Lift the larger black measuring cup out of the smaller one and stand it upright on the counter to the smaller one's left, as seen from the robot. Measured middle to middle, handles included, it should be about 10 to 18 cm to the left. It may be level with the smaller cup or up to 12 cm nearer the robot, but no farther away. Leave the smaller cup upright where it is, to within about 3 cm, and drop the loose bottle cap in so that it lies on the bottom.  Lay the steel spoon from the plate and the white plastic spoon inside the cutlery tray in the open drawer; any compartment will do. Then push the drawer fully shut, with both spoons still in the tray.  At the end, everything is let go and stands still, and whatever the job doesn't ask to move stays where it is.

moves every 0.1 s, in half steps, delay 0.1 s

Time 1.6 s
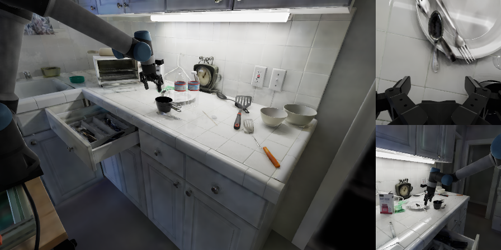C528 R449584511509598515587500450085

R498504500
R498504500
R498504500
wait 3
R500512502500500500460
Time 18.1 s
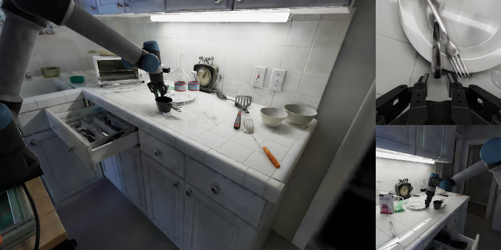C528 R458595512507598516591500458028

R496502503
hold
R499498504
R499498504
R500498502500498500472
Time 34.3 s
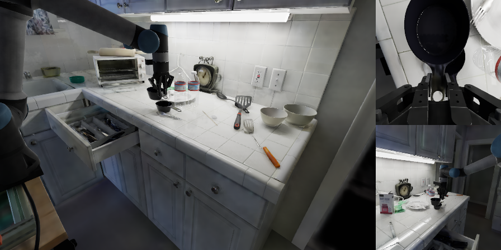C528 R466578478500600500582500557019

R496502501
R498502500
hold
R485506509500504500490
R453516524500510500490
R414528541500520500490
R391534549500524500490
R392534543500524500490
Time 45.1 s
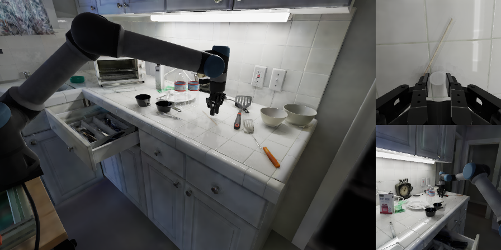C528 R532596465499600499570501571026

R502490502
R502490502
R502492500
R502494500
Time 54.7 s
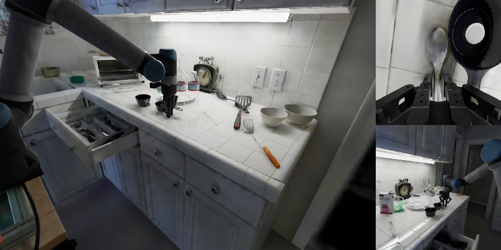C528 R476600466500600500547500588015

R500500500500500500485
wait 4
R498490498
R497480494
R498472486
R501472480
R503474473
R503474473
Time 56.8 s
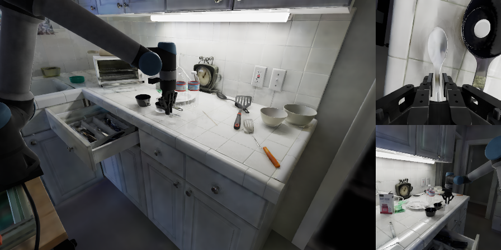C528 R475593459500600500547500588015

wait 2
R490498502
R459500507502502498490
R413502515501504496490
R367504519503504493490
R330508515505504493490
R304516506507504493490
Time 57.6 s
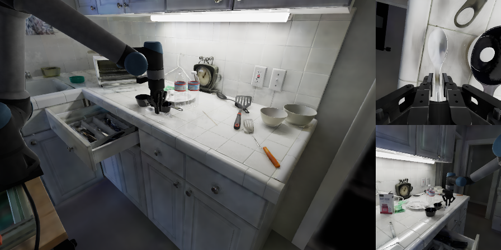C528 R455594462503600502549497587015

R288524494507506493490
R286530482509506492490
R292536469509506492490
R311540462509504494490
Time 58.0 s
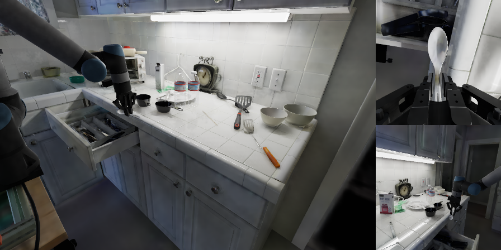C528 R417598459508599507552490585015

R337538459507504495490
R376532463506502497490
R421522475
R465512488
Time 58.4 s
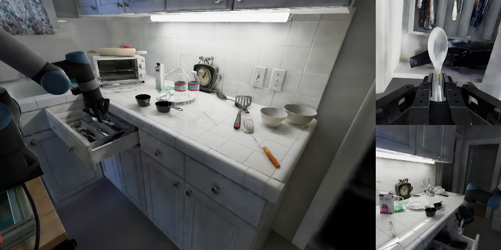C528 R393604453511599511553485583015

R489504498
R498502498
R496502499
R496502499
R496502499
hold
R497504507
R495508531500504500490
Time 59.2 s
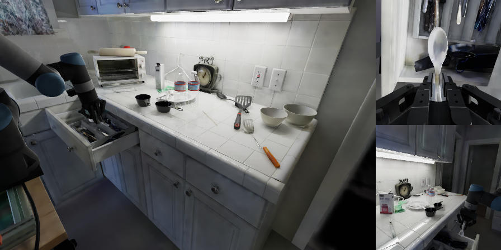C528 R391604453511599511553485583015

R491516565
R481526601502508500490
R465540626502508502490
R444556644502512502490
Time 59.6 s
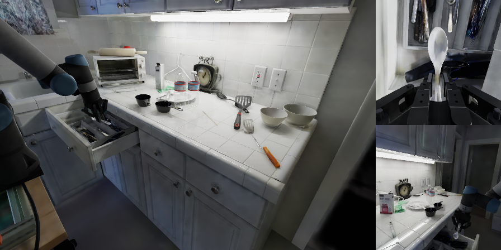C528 R388609468511599511557485581015

R421572650502510502490
R401586645504510499490
R391592631504510501490
R393588606504510501490
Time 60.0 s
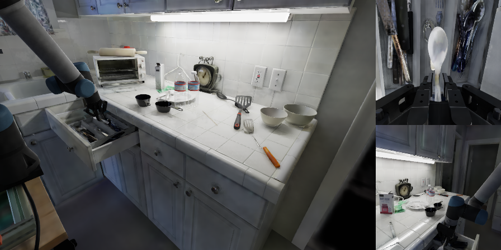C528 R371623494511599512562483577015

R406574577502506502490
R437550545
R471524521
R495506507
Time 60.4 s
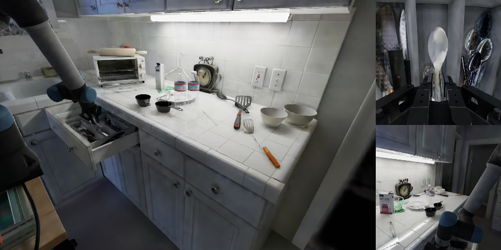C528 R358633504511599513564483575015

hold
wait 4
R500512502
R503520504
R503526504
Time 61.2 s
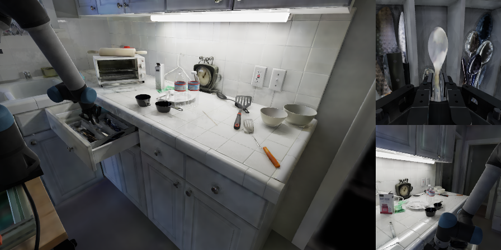C528 R359635505511599513564483575015

R503522504
R502520502
R502514502
R502510502
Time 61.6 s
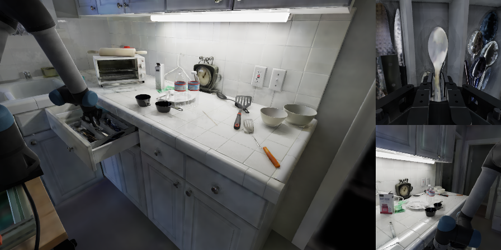C528 R359639505511599513564483575015

R502506502500502500514
R500506502500502500506
R500502500500502500506
hold
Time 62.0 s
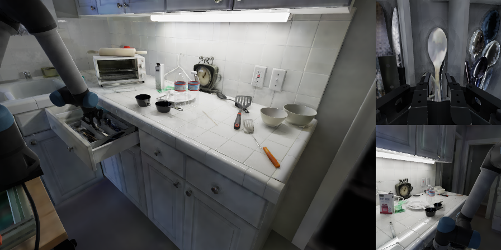C528 R359640505511599513565483574022

hold
hold
R500488498
R497476496
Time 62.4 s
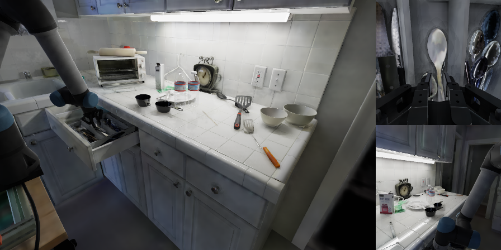C528 R359639505511599513565483574021

R497466494
R495466495
R495470495
R497482496
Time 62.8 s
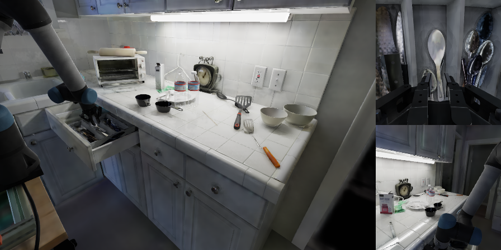C528 R358634505511599513565483574021

R499494496
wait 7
R489492498500500498500
R464474494501502492500
R429448486502504486500
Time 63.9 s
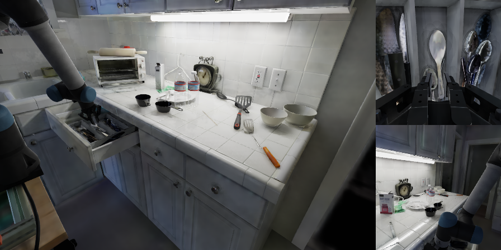C528 R356632504513598513565482574021

R396422473506506479500
R371400459510508474500
R358384443517508471500
R356374430523508472500
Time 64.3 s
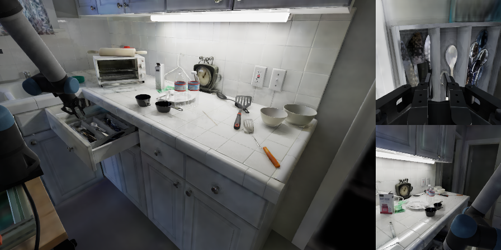C528 R335615497528594517564468570021

R364370416532508474500
R377372410537506477500
R393382409538504483500
R415398417534502488500
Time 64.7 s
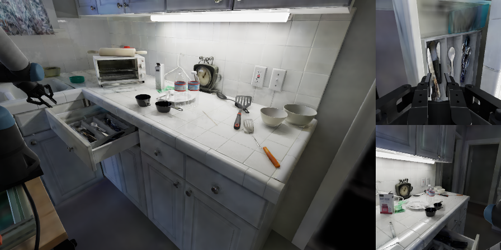C528 R312592482543583535560445558021

R437422432529502493500
R464452456520500497500
R484480480508500499500
R497496494
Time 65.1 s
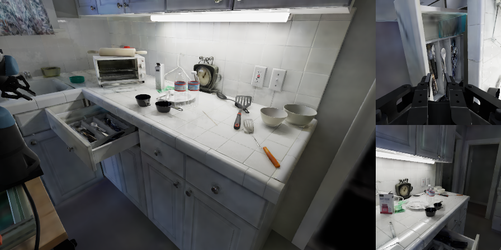C528 R304581472546576546558436549021

hold
hold
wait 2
R499504504502502502500
R496520511507508505500
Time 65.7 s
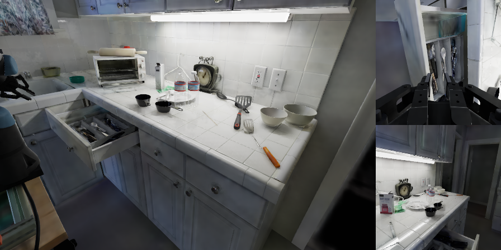C528 R304581472546576545559436549021

R495542519512516510500
R494566525519524515500
R497582529523530518500
R501598528526536522500
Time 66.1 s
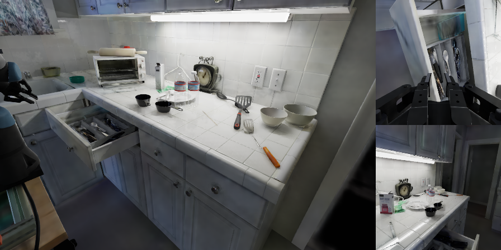C528 R303591477545575548569436534021

R506606523528538523500
R509612517529540525500
R514612508531540525500
R518608499529540525500
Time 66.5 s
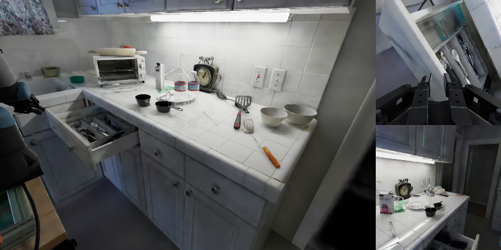C528 R304610481546573551584445504021

R523600492529538525500
R522586488525534524500
R522572484522528519500
R518554485517522513500
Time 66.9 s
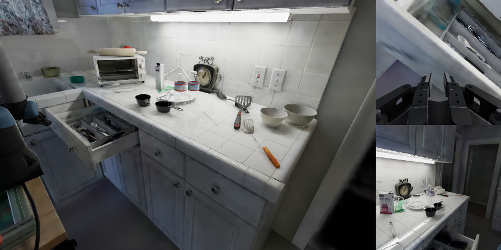C528 R307626479546571553589460476021

R512534488510514508500
R507516495503506506500
R504504497
hold
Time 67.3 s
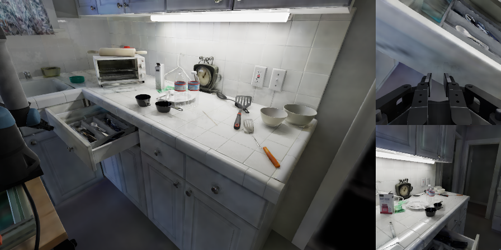C528 R309630478546571553589465470021

hold
hold
R504502501500500498479
R505502505500500498479
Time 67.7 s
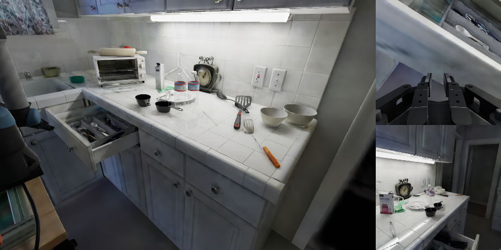C528 R309630478546571553589465470019

R510502508500500500481
R510500512
R515502518
R518502523
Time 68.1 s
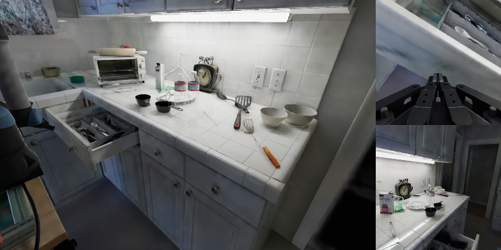C528 R311630479546571553589465470001

R523502526
R523500526
R523500526
R521502527
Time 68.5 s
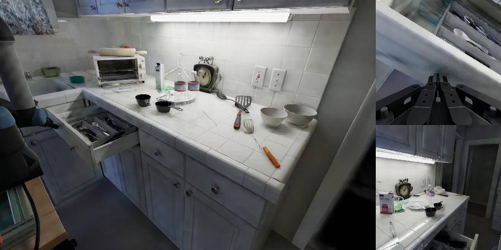C528 R314630484546571553589465470001

R523502528
R518500521
R518500521
R518500523
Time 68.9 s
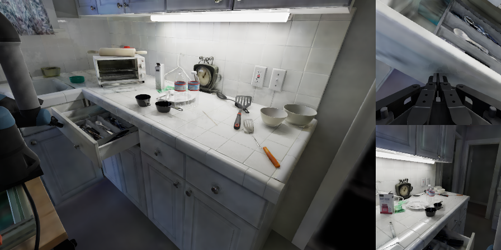C528 R318630487546571553589465470001

R523500528
R523500528
R523500528
R523500528
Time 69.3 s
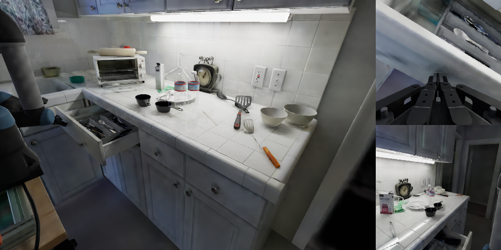C528 R322630492546571553589465470001

R523500528
R518500523
R518500523
R518500523
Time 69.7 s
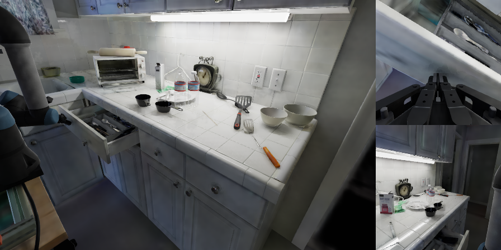C528 R325630496546571553589465470001

R523500528
R523500528
R524500530
R523500528
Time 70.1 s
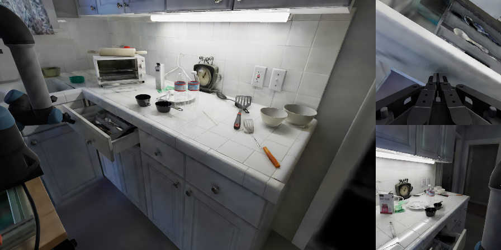C528 R329630500546571553589465470001

R523500528
R518500521
R518500523
R519500525
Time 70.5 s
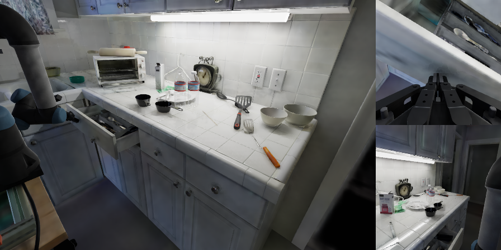C528 R332630504546571553589465470001

R523500528
R523500528
R523500528
R525500528
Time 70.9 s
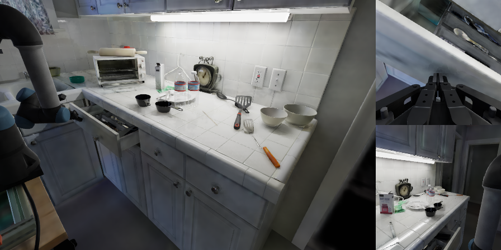C528 R336630508546571553589465470001

R523500528
R518500523
R518500523
R520500523
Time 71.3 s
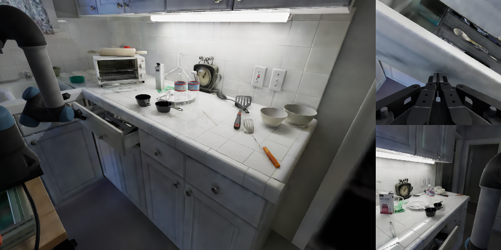C528 R339630512546571553589465470001

R523500528
R525500528
R525500528
R525500528
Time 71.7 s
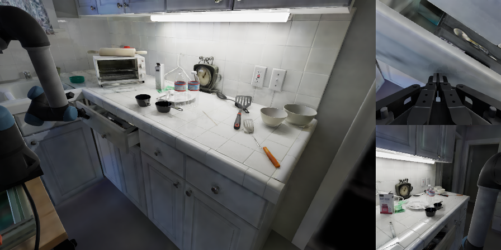C528 R343630516546571553589465470001

R523502528
R518502523
R518500519
R518500519
